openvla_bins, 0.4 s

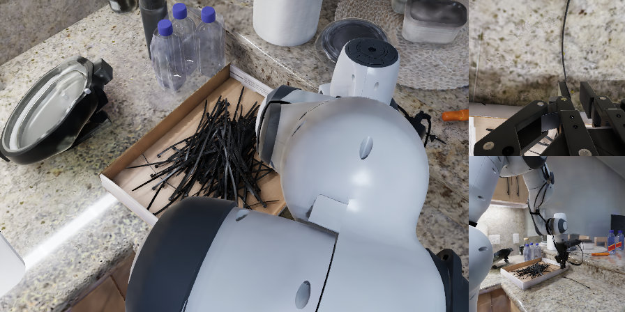R 192 52 915, 3 56 83, -56 70 -45, 18. Camera 861, 0 -57 -82

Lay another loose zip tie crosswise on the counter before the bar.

86 120 124 137 135 154 50
